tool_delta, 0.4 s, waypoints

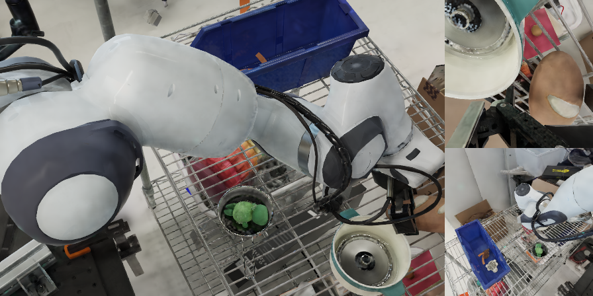R 325 865 408, 43 88 -19, 18 12 98, 79. Camera 904, 0 85 53, 100 0 0

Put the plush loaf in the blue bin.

R500508510498501497460
